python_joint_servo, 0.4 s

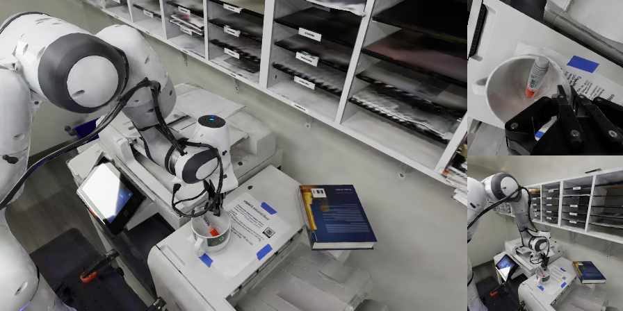R joints 0 28 -2 -132 -1 161 68, 519 -15 57, 0 0 -100, 94 34 0, 11. Camera 46 -489 864, 57 49 -65, 65 -76 0
arm.servo_j([0.008, 0.481, -0.040, -2.304, -0.014, 2.802, 1.189])
arm.gripper.move(0.011)

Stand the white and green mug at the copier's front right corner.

arm.servo_j([0.012, 0.411, -0.042, -2.321, -0.017, 2.749, 1.193])
arm.gripper.move(0.000)
